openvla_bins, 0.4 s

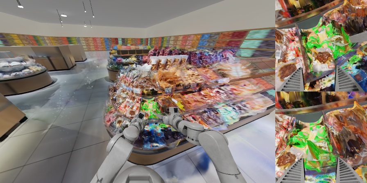R 214 209 694, -16 5 98, 98 7 16, 78. L 37 230 670, 24 5 97, 88 41 -24, 77. Base. Camera 1551, 1 -84 -55

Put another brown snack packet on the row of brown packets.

120 102 133 130 126 130 169 148 105 129 131 116 121 169 128 128 128
